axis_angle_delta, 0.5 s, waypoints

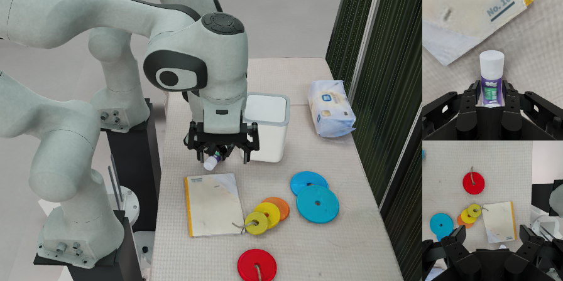R 334 -249 313, 2 2 -100, -100 1 -2, 85. L 310 42 30, 10 22 -97, -90 44 0, 34. Camera 338 -904 1002, -3 72 -70, 100 4 -1

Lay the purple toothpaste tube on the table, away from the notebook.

left position: -1.2 1.7 5.2; rotation: 0.14 -0.95 -0.29 0.4; gripper: 0.0
